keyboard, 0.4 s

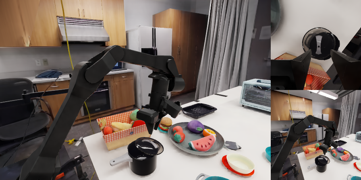R 56 275 441, -16 98 -9, -53 -16 -84, 42. Camera 429, -1 26 96, 100 4 0

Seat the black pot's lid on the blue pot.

> a3 f2 w4 z2
